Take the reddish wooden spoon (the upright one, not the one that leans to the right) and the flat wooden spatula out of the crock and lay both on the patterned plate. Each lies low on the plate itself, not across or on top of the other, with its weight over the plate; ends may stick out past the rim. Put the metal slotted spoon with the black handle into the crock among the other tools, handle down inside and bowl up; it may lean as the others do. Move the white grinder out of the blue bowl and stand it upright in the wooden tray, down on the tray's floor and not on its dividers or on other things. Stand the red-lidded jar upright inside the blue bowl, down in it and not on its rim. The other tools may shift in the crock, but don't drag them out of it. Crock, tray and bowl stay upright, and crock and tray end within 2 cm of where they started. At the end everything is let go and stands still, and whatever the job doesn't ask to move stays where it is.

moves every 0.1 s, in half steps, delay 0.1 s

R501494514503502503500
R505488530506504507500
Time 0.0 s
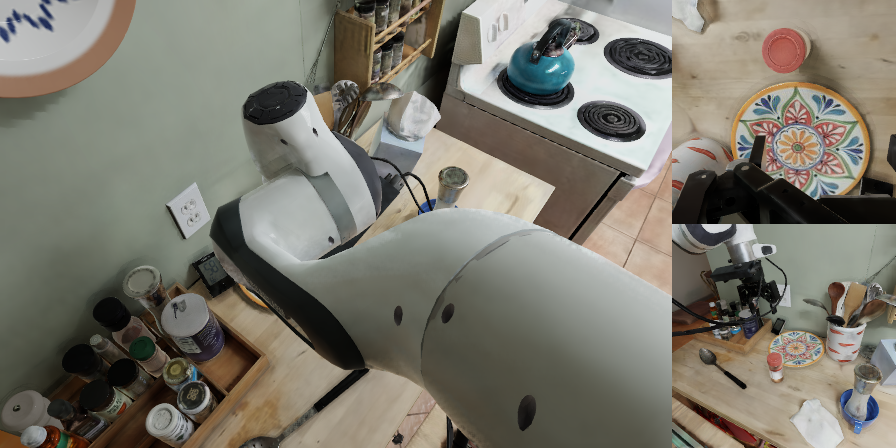C554 R497661353511599513435517426088e542561242

R510470572514508515500
R516454611520512524500
R522446647526514533500
R525446671529516539500
R528462682531518538500
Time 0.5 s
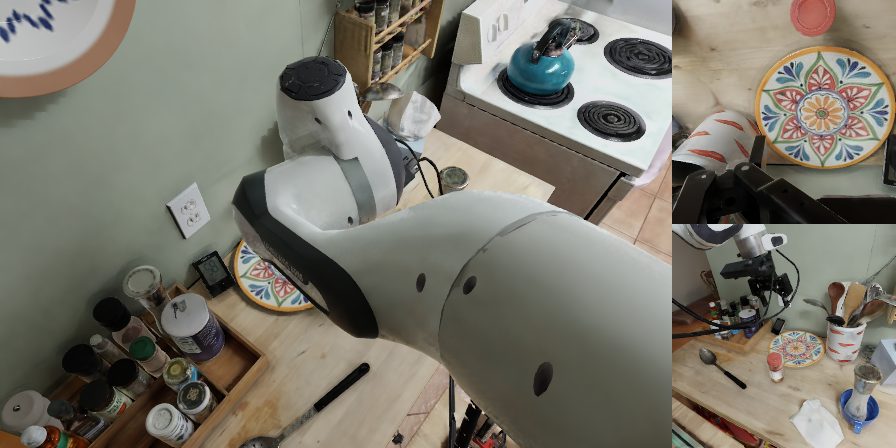C554 R499653370497597526428515433088e541562246

R528476691531518538500
R525496689531518536500
R523508687530516534500
R521514668529514528500
R519514649526512523500
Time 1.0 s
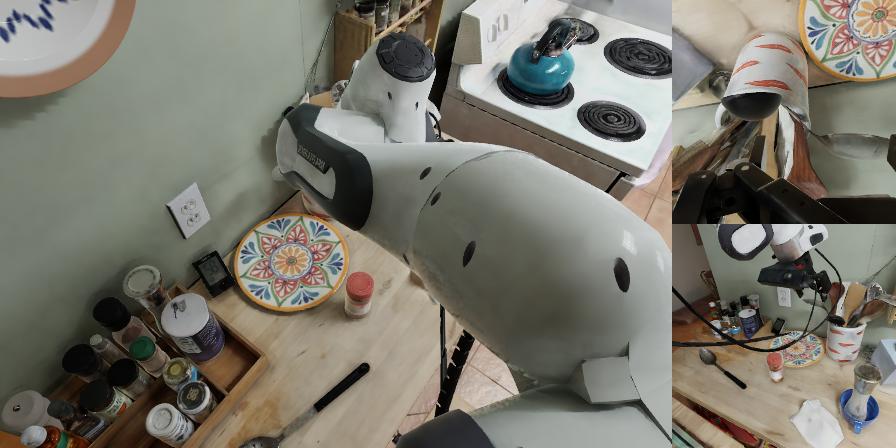C554 R504651400476586544417506444088e535564258

R515508613519510514500
R511500586514506509500
R504494554510502506500
R500490535507500503500
R501488522506500501500
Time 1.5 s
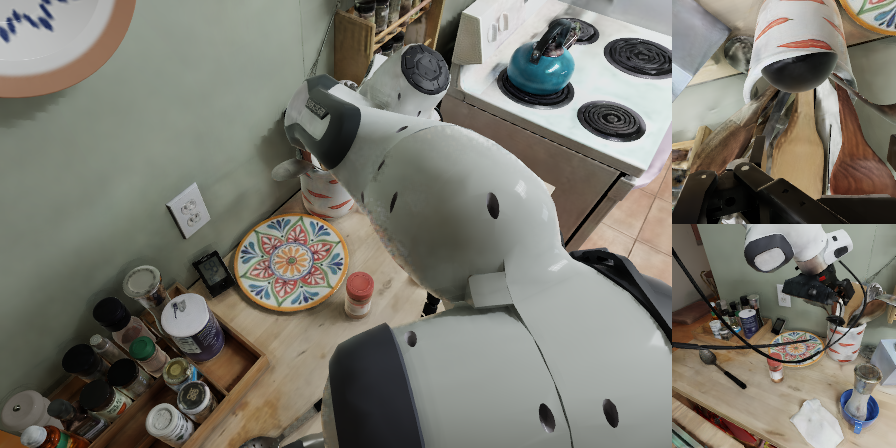C554 R506654414473581551414504448088e529568269

R500490516
R501492514
R503492514
R503494512
R502496510
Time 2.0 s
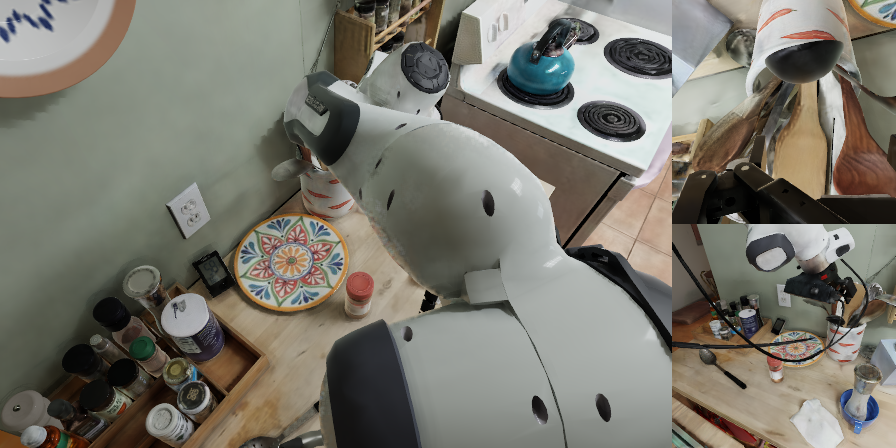C554 R506652415472580553414505449088e529568270

R501500506
hold
hold
hold
hold
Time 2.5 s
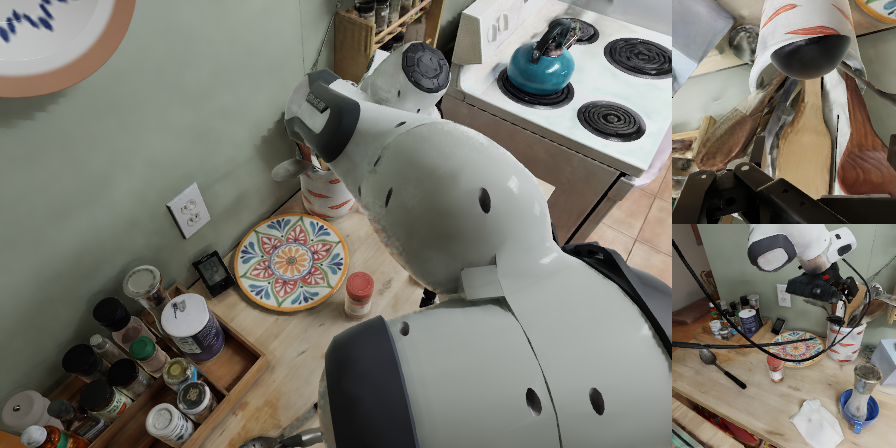C554 R506652416473580553414505449088e528569271

hold
R495508505500500500490
R490518512500500500490
R485534524500500500477
R481546533500500498485
R478554542500502498472
R477556546500502498482
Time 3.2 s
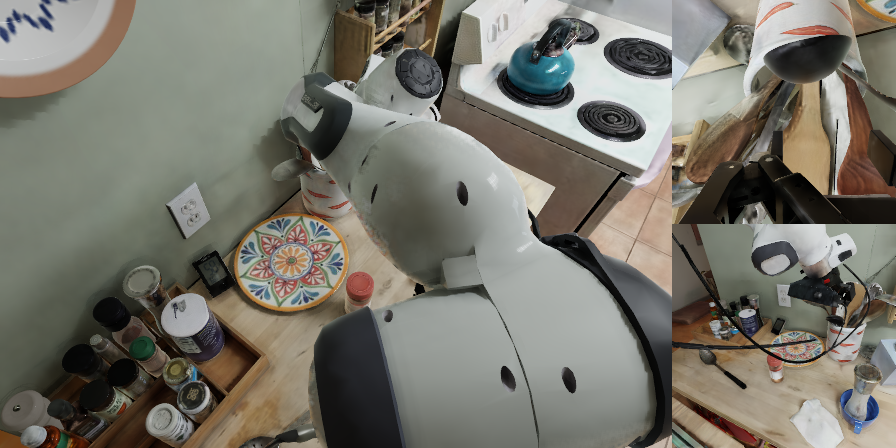C554 R503658419472580553414505449062e526571275

R477556546500502498478
R478554548500500498486
R482552547500500498495
R482550547
R485544542
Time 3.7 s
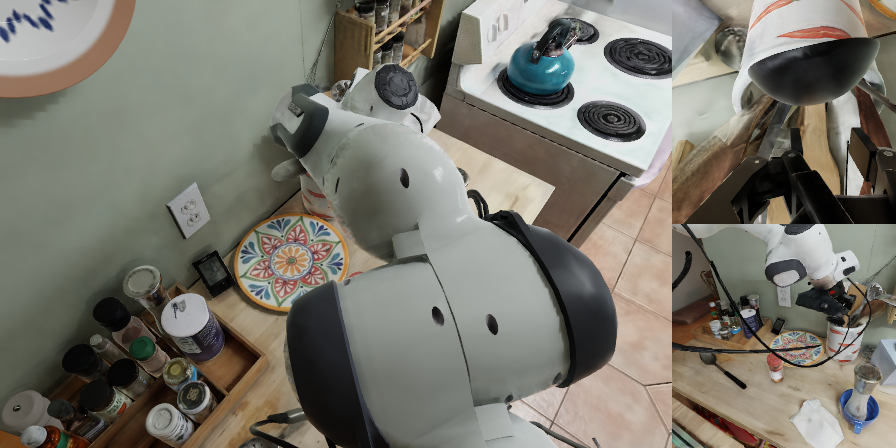C554 R499669425473581552414505449041e521578283

R486538538
R487532534
R486528532
R488524527
R489520525
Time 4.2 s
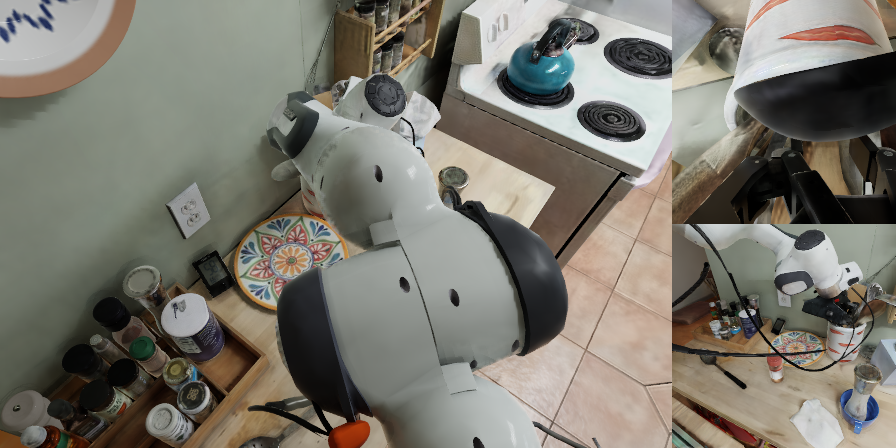C554 R497676431473581552414505449041e519583289

R492512518
R495504513
R498498509
R497494505
R497494503502500500460
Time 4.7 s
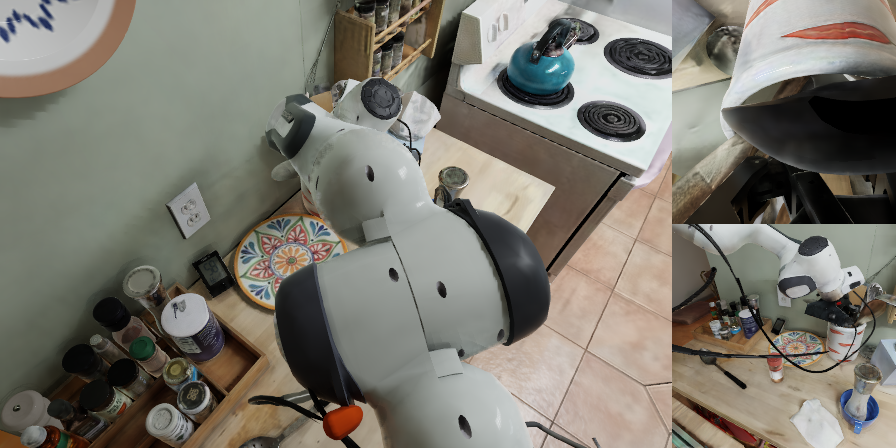C554 R496678433474581553414505449041e518585292

R496496501502500500460
R498498500500500500462
R498498500500500500467
R498498500500500500467
R498498500500500500467
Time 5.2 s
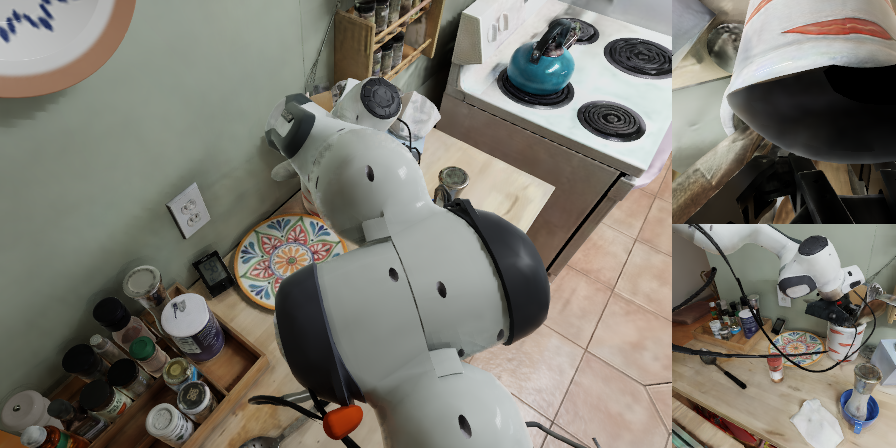C554 R496678433474581553414505449033e518585292

R500486498502500502490
R502474498503500503490
R503456495505500505490
R505440493508498507490
R504422489508498508490
R505410485508498510490
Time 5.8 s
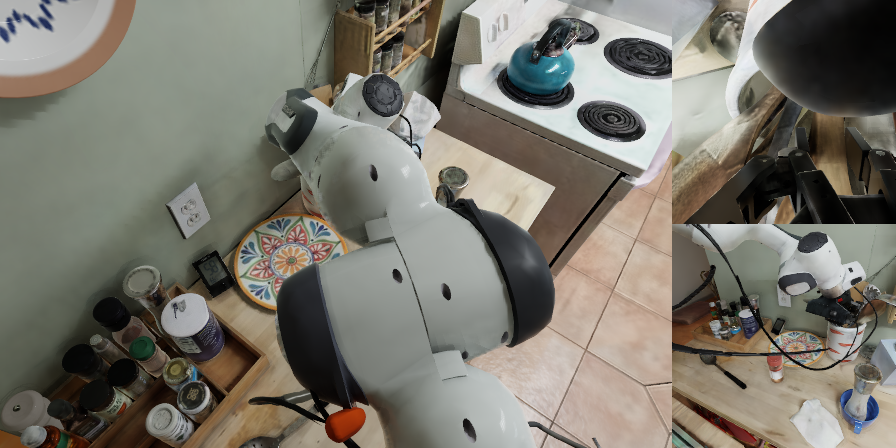C554 R496672434472578556414505450033e519584290

R506400480508498510490
R507396476506498509490
R508384472504498507490
R507374468501498506490
R507358468
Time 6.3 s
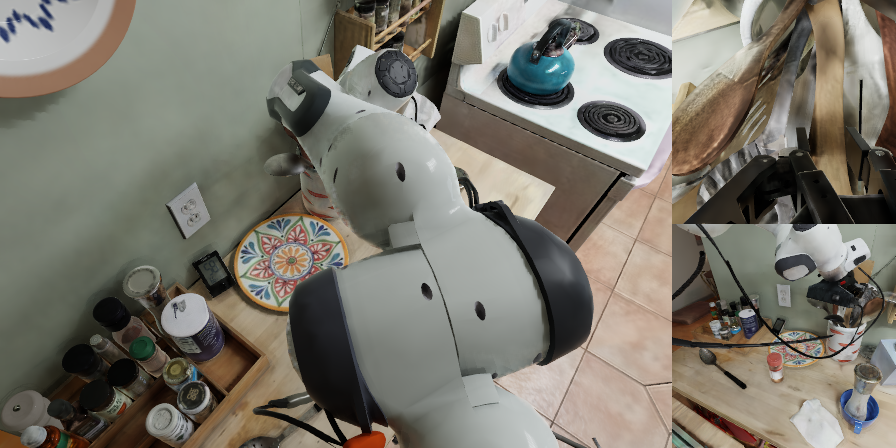C554 R496653436468572562414505450032e522579285

R509348467
R510346463494500501490
R514350462492500502490
R519372457492500500490
R525394456490500500490
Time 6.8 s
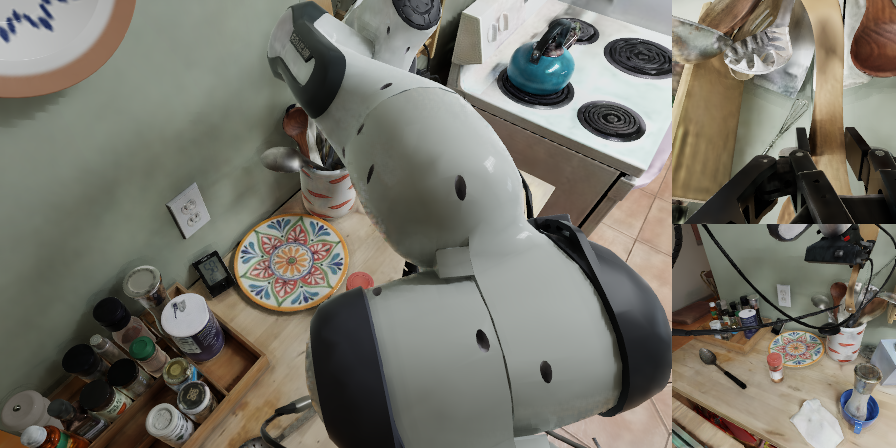C554 R497623433466570563414505449032e527572276

R524428460490502500490
R519456465489502498490
R512484473489502498490
R509500477489502498490
R508508482489504498490
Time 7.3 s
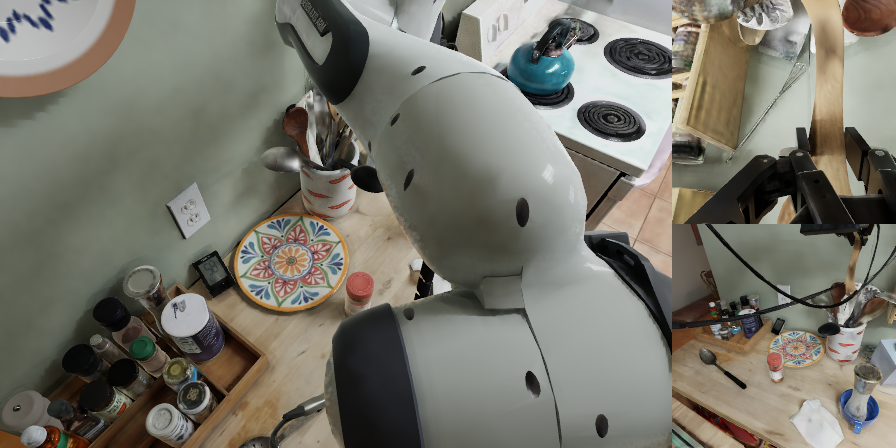C554 R499611430466570563415504448032e529569272

R508510482491504498490
R508510482491502498490
R509510484491502498490
R507508484491502498490
R505504487
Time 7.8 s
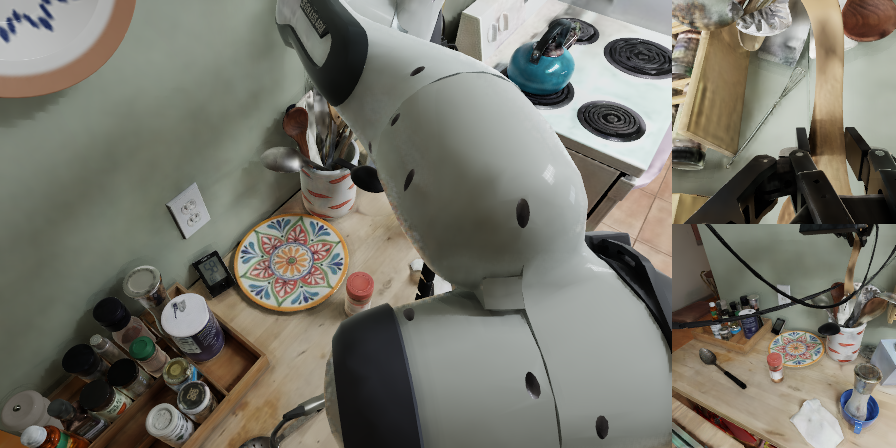C554 R500613429467572561414504449032e529569272

R502500489
R501498494
hold
hold
hold
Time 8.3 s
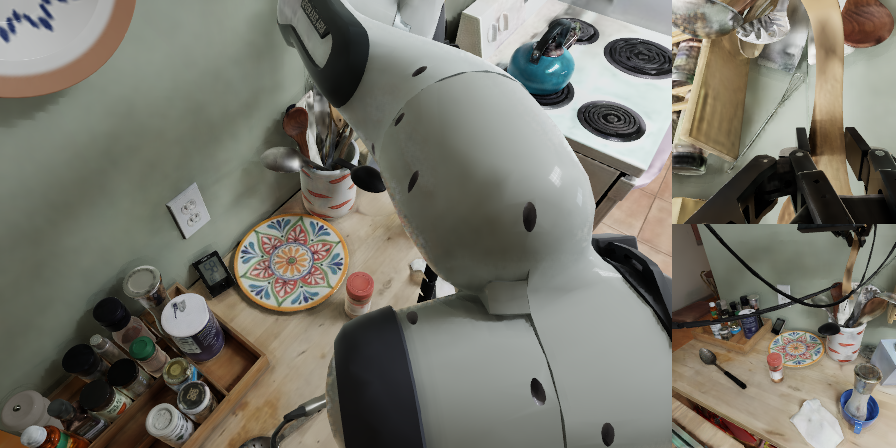C554 R500612428467573560414503449032e530569271

hold
hold
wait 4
R491502486500498498490
R484506473497498495490
R463516434491494488490
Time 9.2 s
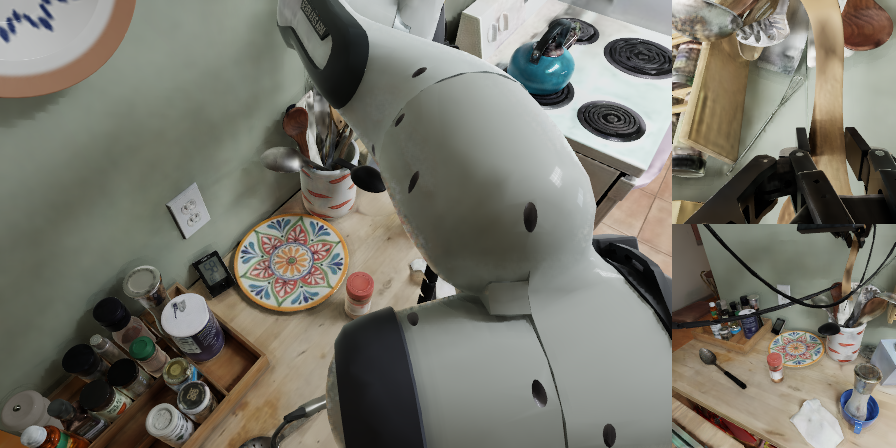C554 R500613427468574559414504449032e530568269

R444526402486490483490
R428536370483486479490
R422542351482482475490
R430554352485474469490
R440564358488468464490
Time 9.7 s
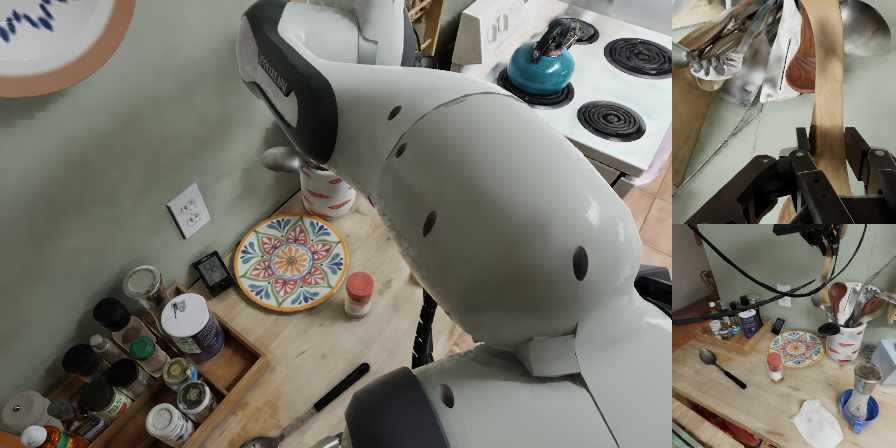C554 R487620407476584549421513440032e532565260

R454582377494456456490
R464596391499446451490
R472612408506434445490
R476620421509424441490
R479622433513418440490
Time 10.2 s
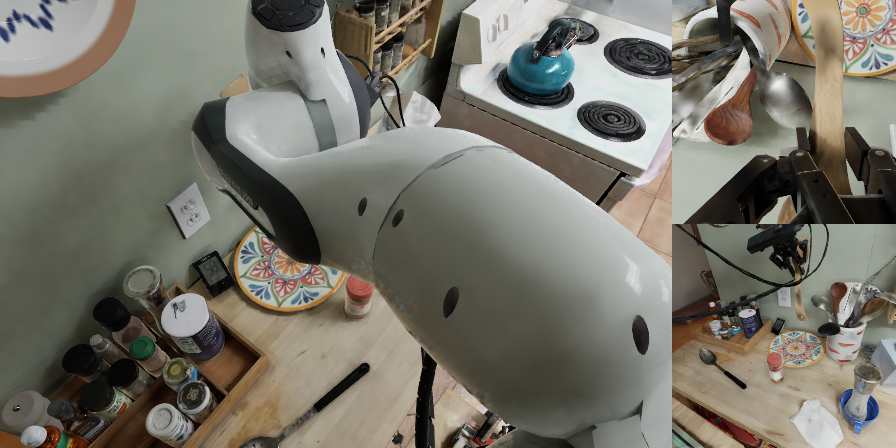C554 R479639386491591541454533418032e535563252

R478622437515416439490
R476622440515414439490
R474620438515412439490
R472620439513412440490
R471622441511412440490
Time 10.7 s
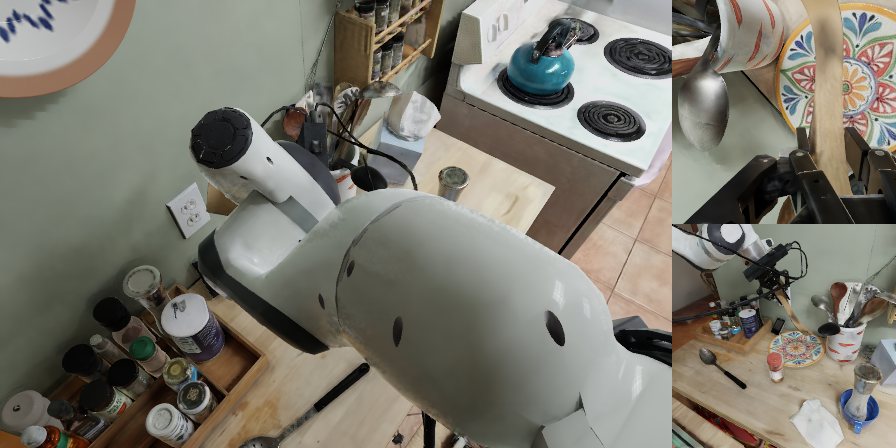C554 R477663372507588548519546413032e533563252

R470624447511414440490
R467626452511414440490
R466622468512414444490
R467618481513414448490
R470608503514414454490
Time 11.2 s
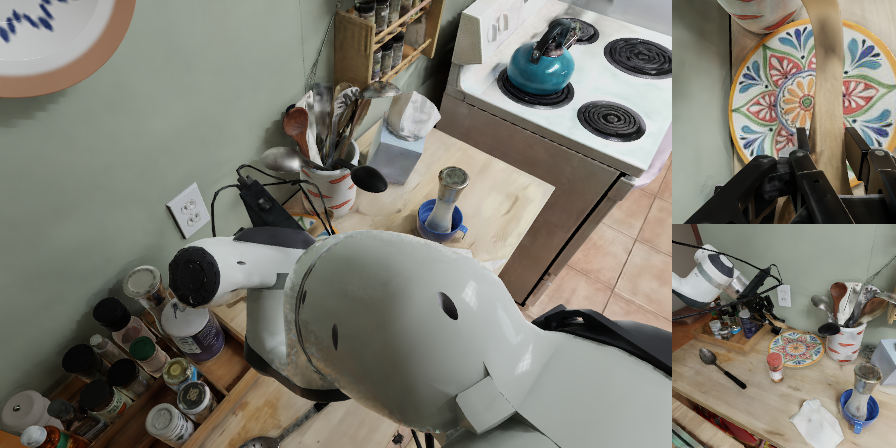C554 R474685361512578562579531446032e528564256

R473600518515416458490
R476588530515422464490
R478580540514428468490
R477566542507444478490
R478556540504458483490
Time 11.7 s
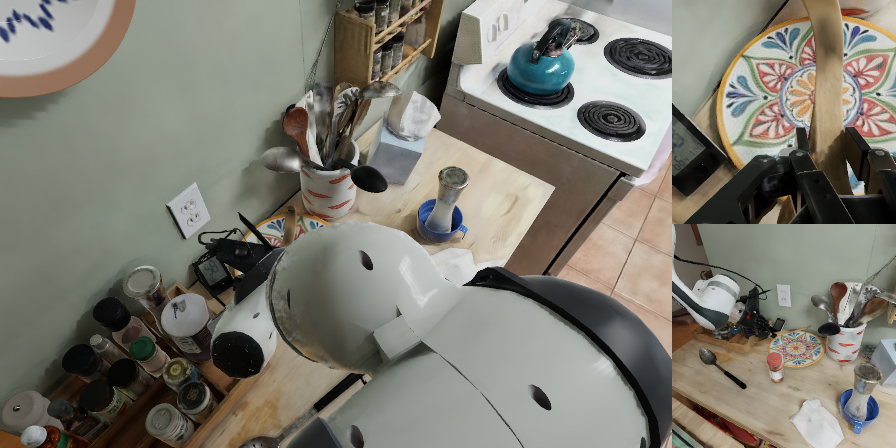C554 R472700363496568573600509497032e521568264

R478554540498472490490
R480556539495482495490
R480562539489490498490
R480566541488496501490
R480562537486500503490
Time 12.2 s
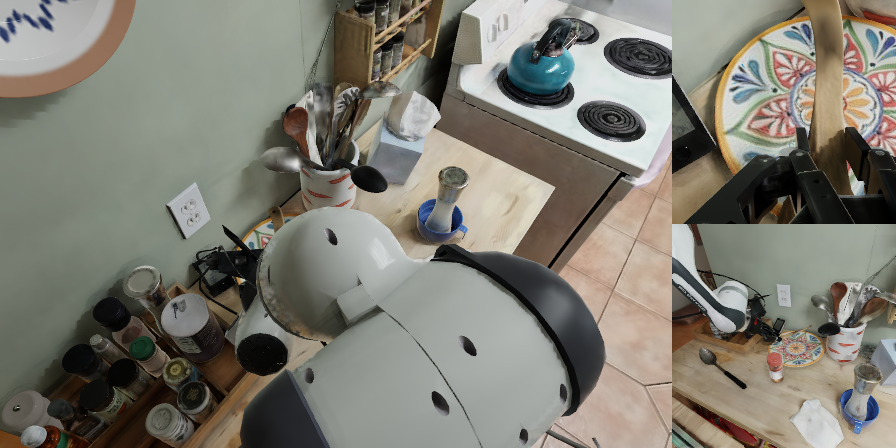C554 R471707367491568573599502510032e516573271

R479558535489500505490
R481544527489500505490
R484532520491502504490
R485522514493502504490
R486516511493502506490
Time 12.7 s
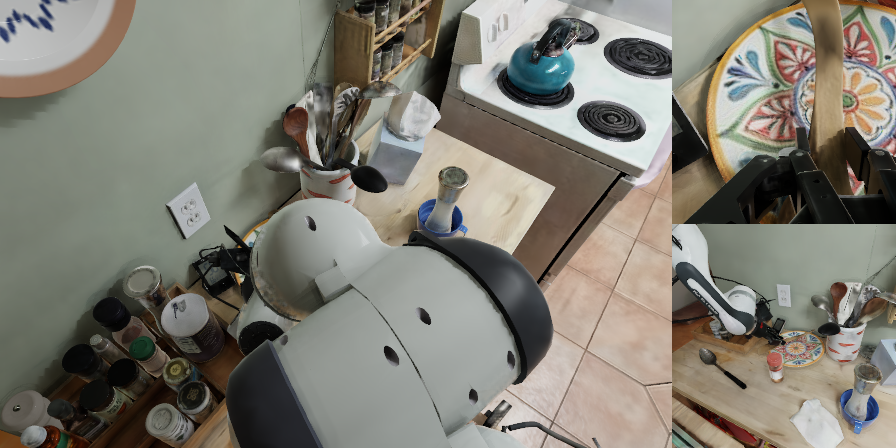C554 R470712371491570571599502510032e513576276

R488516509493502506490
R490516508493502506490
R492514510495502503490
R495512507
R497510505
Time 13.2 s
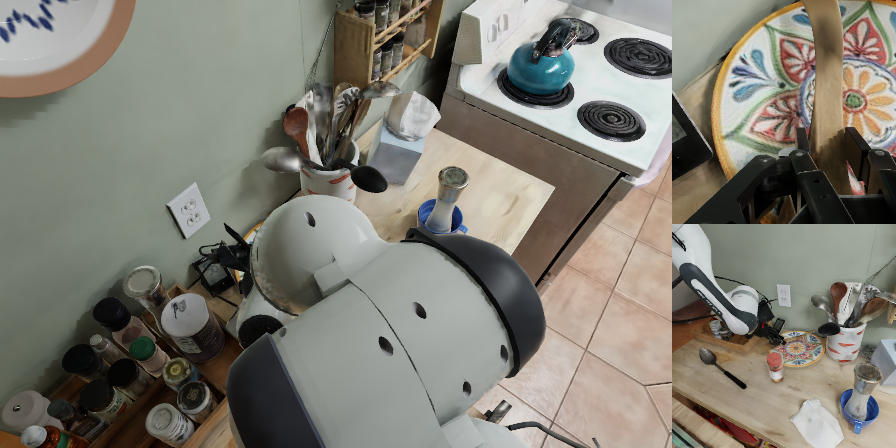C554 R469713372490571569599504510032e512577278

R500508500
R502506500
R502504498
R503502497
R503500497
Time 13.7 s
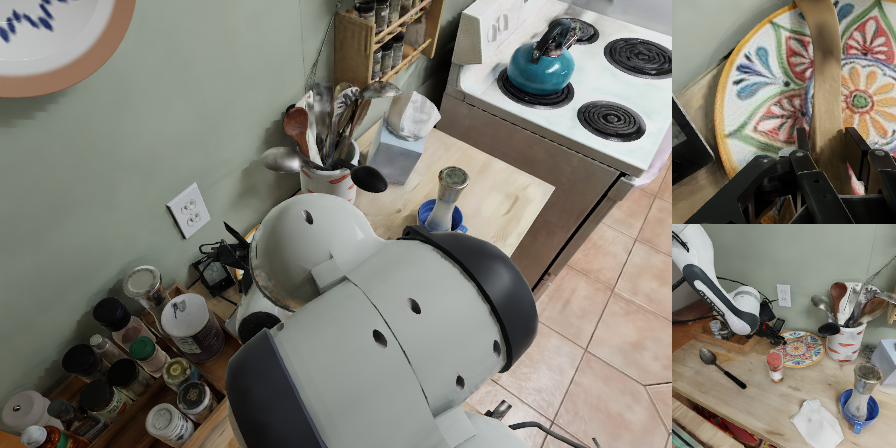C554 R468714372490572569599505510032e512578279

R503500497
R503500497
R503500497
R503500497
R503500497
R503500497
R503502497
R503500497
R503502497
R503500497
R502500498
R503500497500500498516
R503500497500500500516
R503500497500500500516
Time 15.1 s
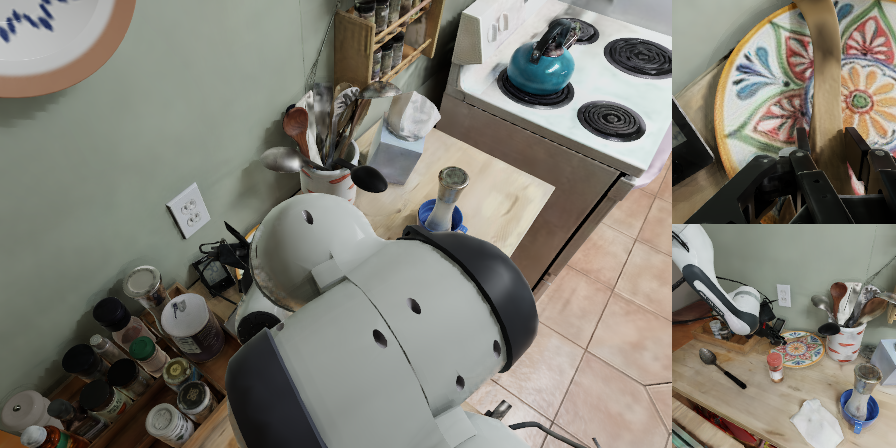C554 R469714372490572569599504509038e512578279

R500498500502500500509
R497490505
R495488507
R495488507
R495488507
R495488507
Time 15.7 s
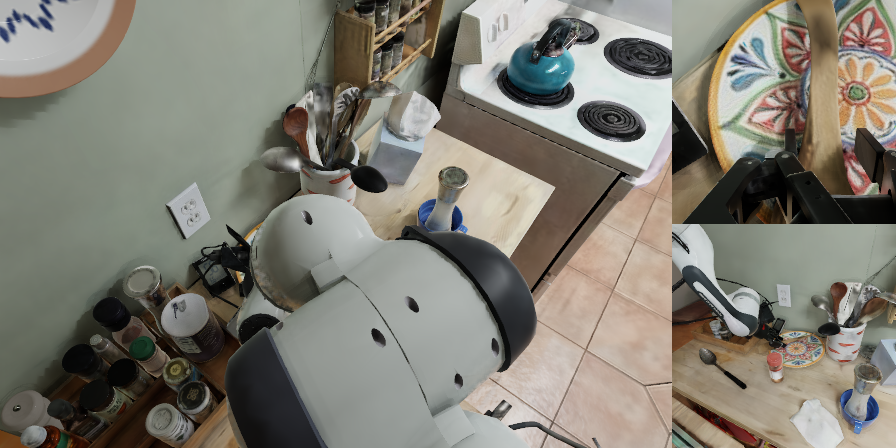C554 R469715371491572569600504509048e512578279

R495490505
R495492503
R496496501
hold
hold
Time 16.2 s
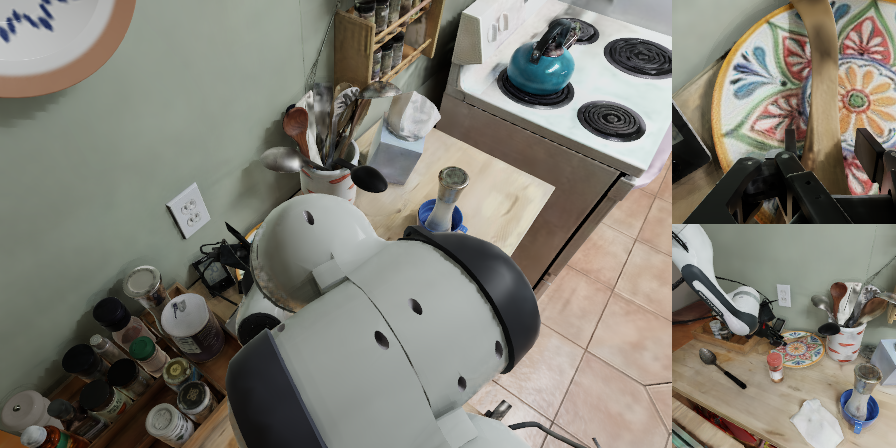C554 R469714372491571569600504509048e512578278

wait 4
R501488494
R502474489
R512444481496506501500
R527418472494512501500
R553400464486526503508
R573392459481538506508
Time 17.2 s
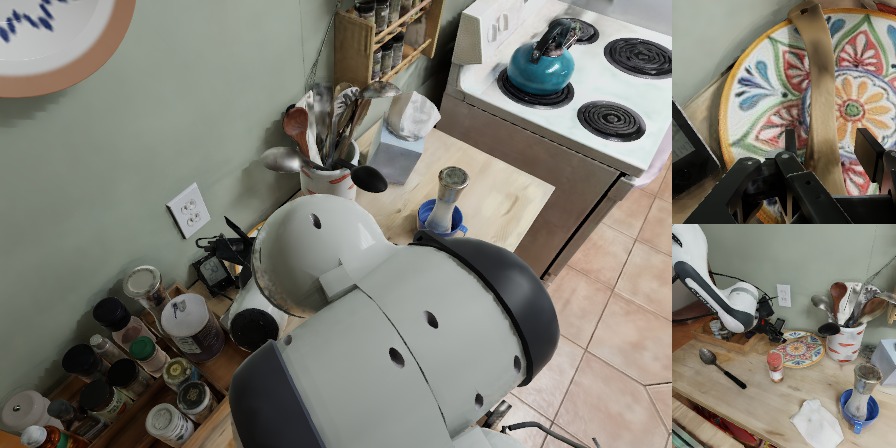C554 R470706372495572570600504503050e516574273

R591390459477546509513
R575420461481534508507
R584420463481540508506
R597416464479550507508
R610402468473558508508
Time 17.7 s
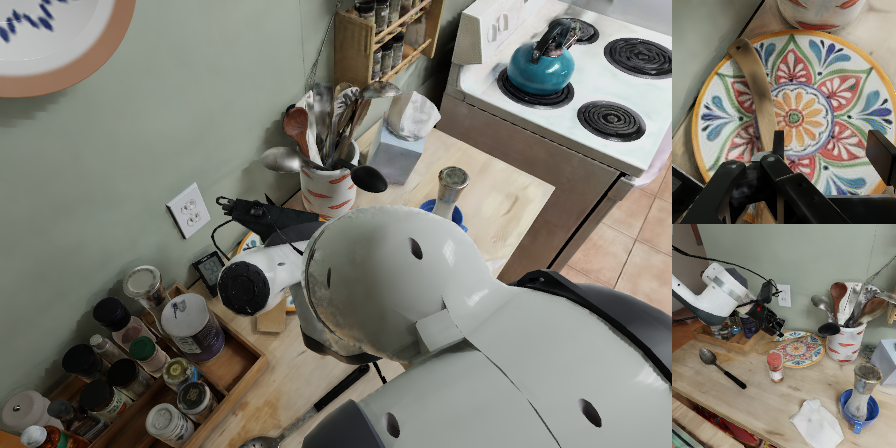C554 R484689369511579560596507474064e528565260

R614394471474560510515
R617394474472560514508
R618406486475556516512
R617416503475554518506
R617428528478552519507
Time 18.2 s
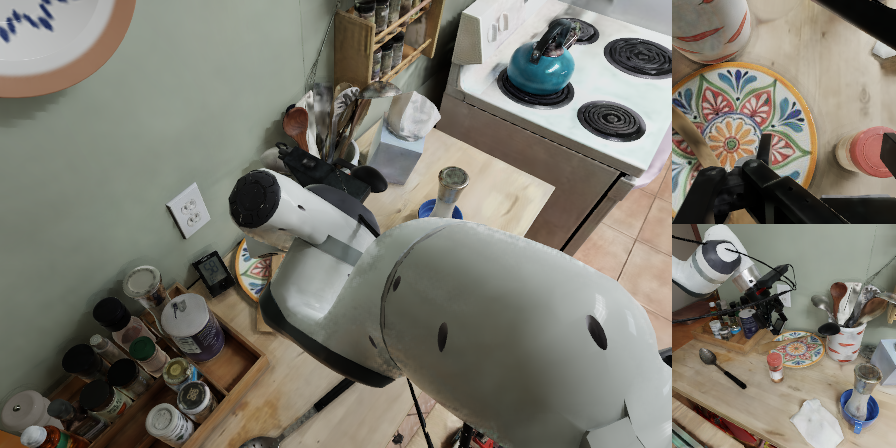C554 R506671366525589539578505437086e539562248

R617438546478550521500
R619452566478546521500
R622462580480542523500
R626478599482538522500
R628488615482536522500
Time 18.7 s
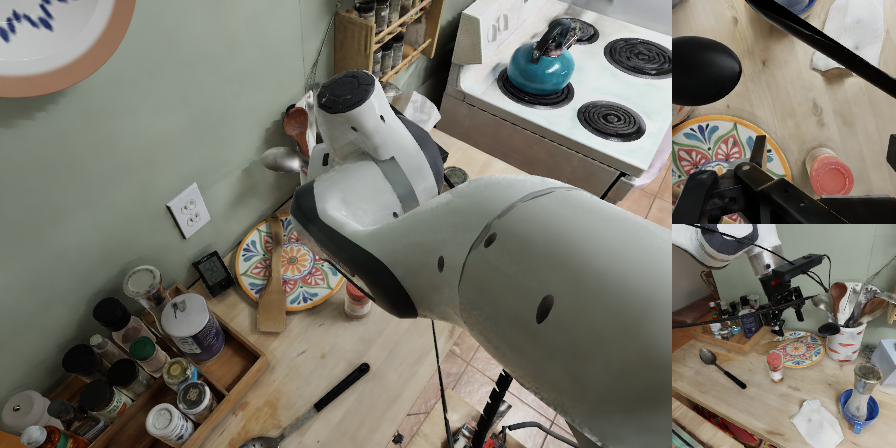C554 R530661373520596519554505416087e541563251

R630496625482534522500
R632500635484532522500
R626502634486530519500
R621502633485528518500
R602502619489522515500
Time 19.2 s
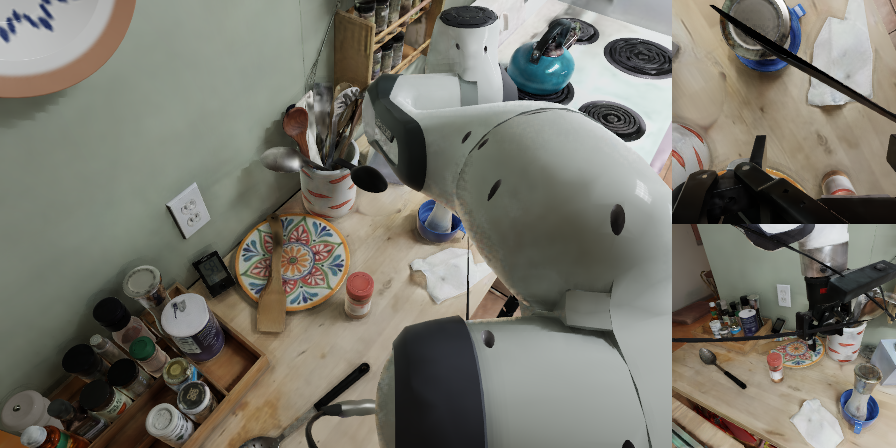C554 R555660389506600505533503406087e536568269

R585502608490518512500
R560502587493512508500
R542500571495508505500
R522500553
R511498541
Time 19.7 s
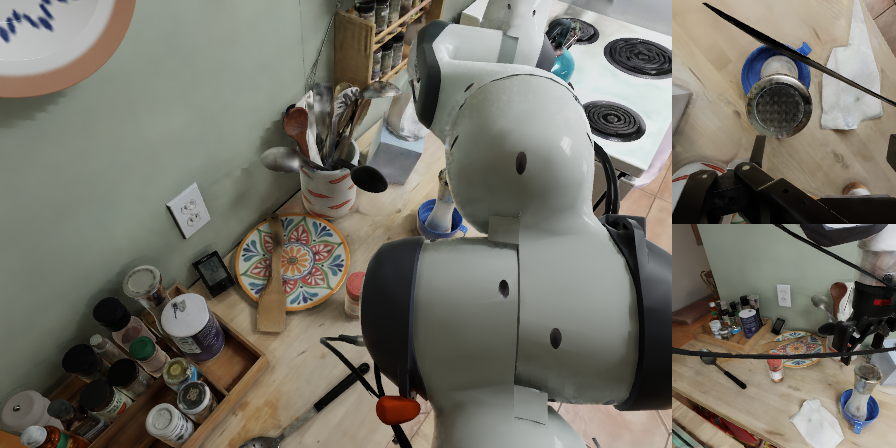C554 R567661400501600499524499403087e535577285

R505498532
R502496526
R503498522
R503498522
R504500518
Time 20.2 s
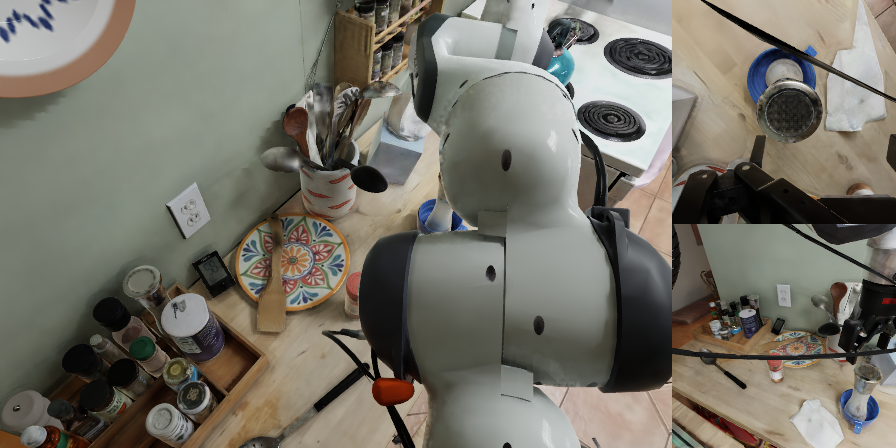C554 R567660403501600499524499403087e535579289

R505502511
R502502508
hold
hold
hold
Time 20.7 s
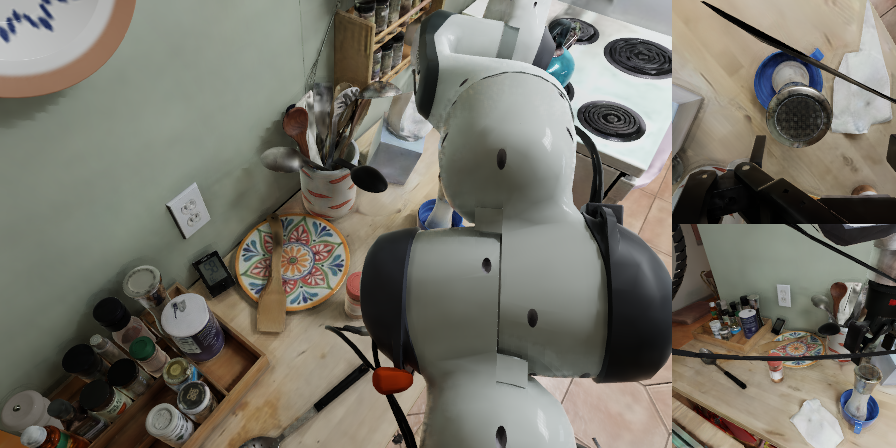C554 R567661405500600500524500403087e535580290

R499498496
R499498496
R499498496
R499498496
R499498496
R499498496
R499498496
R499498496
R499498496
R499498496
R499498496
R499500496
hold
hold
R499502496
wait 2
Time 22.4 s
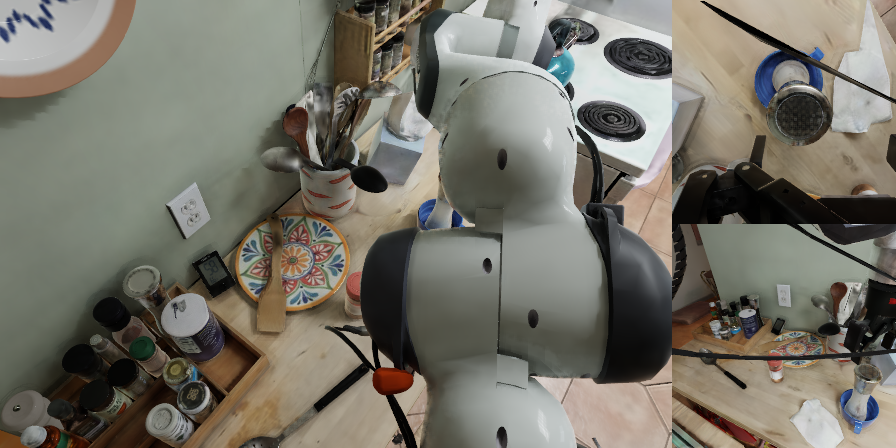C554 R567660404500600500524500403087e535580290

hold
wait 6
R504500501
R501516506
R500532510
R496558517
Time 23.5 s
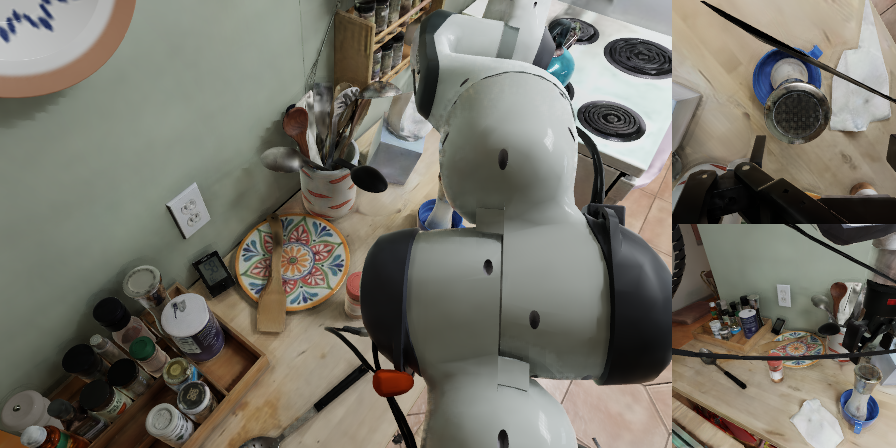C554 R567661404500600499524499403087e535580290

R493580526
R492590530
R495588532
R498580527
R501570524
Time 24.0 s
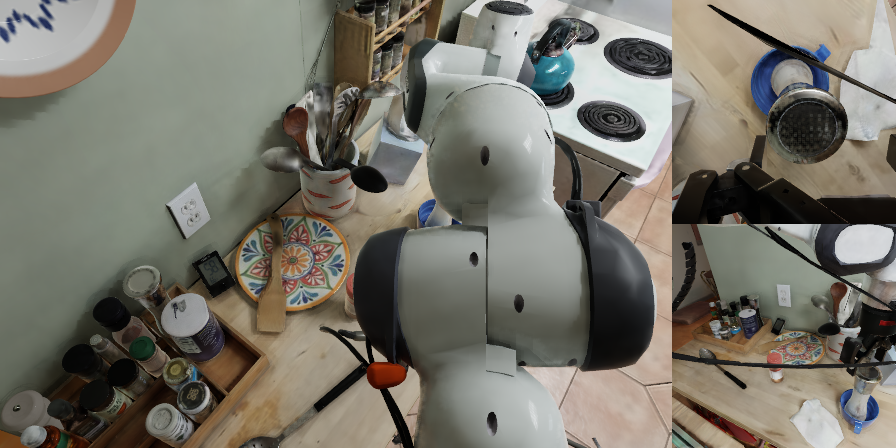C554 R565674405501600498525498403087e534583293

R503558522
R504550520
R504534518
R504524518
R504516518505500503460
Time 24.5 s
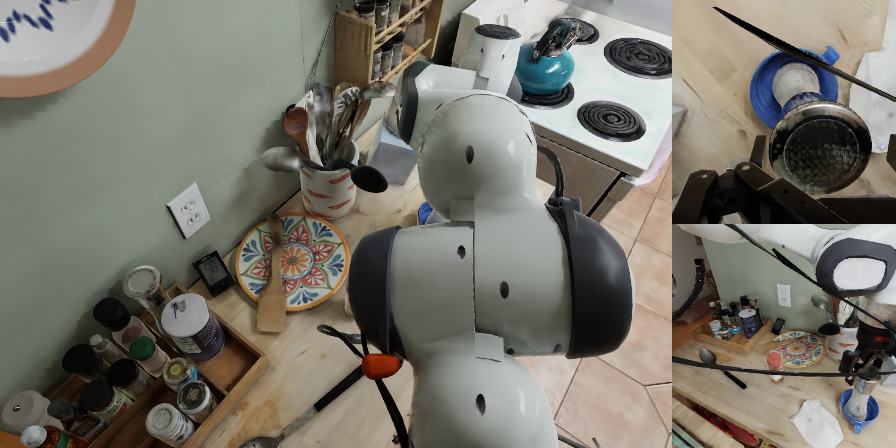C554 R565682405501600498524498403087e533585295

R504512518505500503460
R504512518505500503460
R503512516503500503460
R505512511500498502460
R505512511500498502460
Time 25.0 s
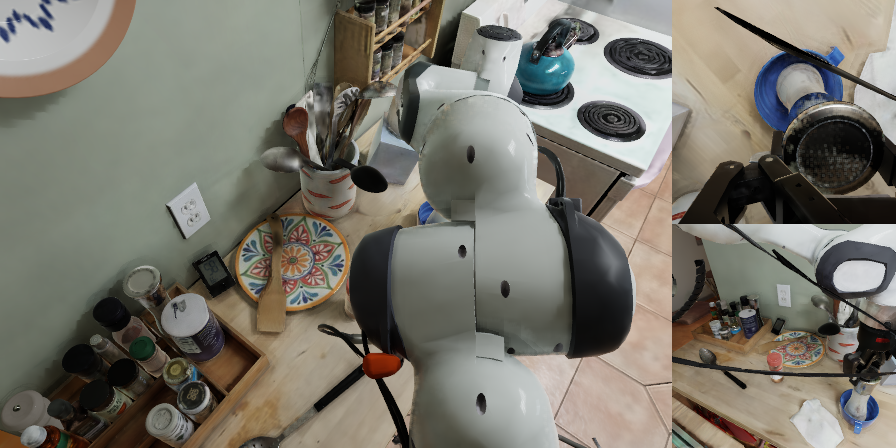C554 R565682406500600499524499403065e533585295

R502512510500498502460
R502512510
R502512510
R502512510
R500498510
R500482510
R500446510
R500408510
R499374506
R498350500
